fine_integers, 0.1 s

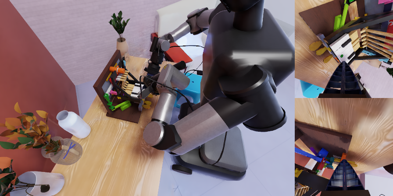R 357 -144 88, 21 54 -82, -95 -7 -29, 0. L 350 -4 202, 58 -27 -77, 69 -34 64, 0. Camera 220 458 796, 13 -55 -83, -97 -22 -1
35734,-14383,8806,-19374,16550,2691,0,34982,-392,20159,21271,13374,4942,0

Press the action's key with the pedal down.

35734,-14377,8796,-19366,16543,2692,0,34510,4,21504,21215,13428,4956,0
